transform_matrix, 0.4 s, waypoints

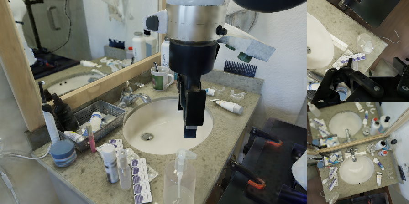R 275 276 258, -1 0 -100, -63 77 1, 87. Camera 112 573 503, 55 -66 -51, -77 -64 -1
matrix: -0.774 -0.633 -0.007 0.275 -0.633 0.774 0.002 0.276 0.004 0.006 -1.000 0.258; gripper: 0.087

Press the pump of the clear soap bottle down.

matrix: -0.774 -0.633 0.001 0.277 -0.633 0.774 0.001 0.276 -0.002 0.000 -1.000 0.258
